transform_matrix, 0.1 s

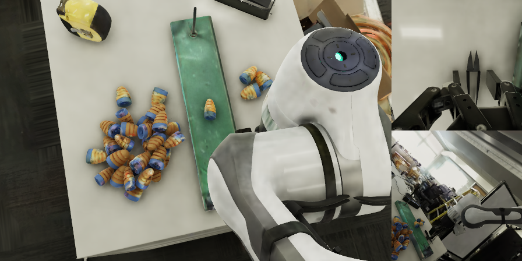R 612 8 12, 1 0 -100, -11 99 0, 39. Camera 462 148 700, 26 -2 -97, -8 -100 0
matrix: -0.994 -0.113 0.005 0.612 -0.113 0.994 -0.002 0.008 -0.005 -0.003 -1.000 0.012; gripper: 0.039

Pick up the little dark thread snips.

matrix: -0.993 -0.114 -0.006 0.612 -0.114 0.993 0.000 0.008 0.006 0.001 -1.000 0.013; gripper: 0.004
